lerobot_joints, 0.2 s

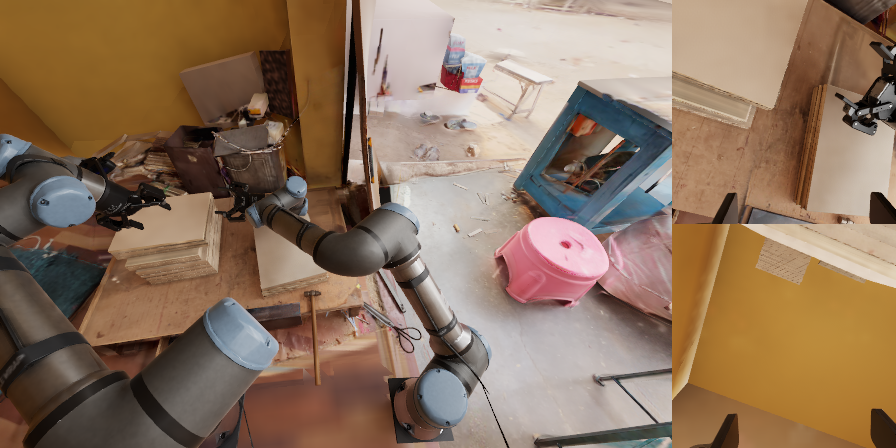R joints -47 -139 -58 -143 220 -8, 606 352 292, -8 97 22, -92 1 -39, 88. L joints -40 -71 -96 -100 65 20, 416 423 417, 36 -22 -91, 42 -83 37, 88. Camera -85 -46 962, 65 -3 -76, -4 -100 1
{"right_j1.pos": -47.4, "right_j2.pos": -138.8, "right_j3.pos": -58.2, "right_j4.pos": -142.7, "right_j5.pos": 219.8, "right_j6.pos": -8.3, "right_grip.pos": 100, "left_j1.pos": -39.8, "left_j2.pos": -70.6, "left_j3.pos": -95.9, "left_j4.pos": -100.1, "left_j5.pos": 65.4, "left_j6.pos": 20.4, "left_grip.pos": 100}

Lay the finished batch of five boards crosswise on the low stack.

{"right_j1.pos": -47.4, "right_j2.pos": -138.8, "right_j3.pos": -58.2, "right_j4.pos": -142.7, "right_j5.pos": 219.8, "right_j6.pos": -8.3, "right_grip.pos": 100, "left_j1.pos": -35.8, "left_j2.pos": -86.3, "left_j3.pos": -82.1, "left_j4.pos": -112.9, "left_j5.pos": 60.2, "left_j6.pos": 0.2, "left_grip.pos": 100}
